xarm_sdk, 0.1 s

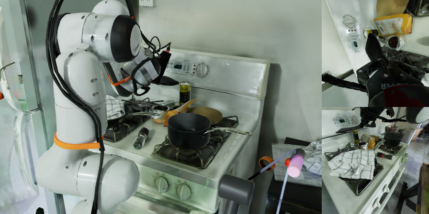R 671 176 213, 75 11 -66, -66 9 -74, 7. Camera -484 -442 656, 82 41 -40, 44 -90 -1
arm.set_servo_cartesian([670.7, 176.1, 213.4, -131.5, 8.3, -88.6])
arm.set_gripper_position(68)

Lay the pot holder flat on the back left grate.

arm.set_servo_cartesian([682.7, 200.5, 206.8, -130.7, 8.1, -80.1])
arm.set_gripper_position(0)
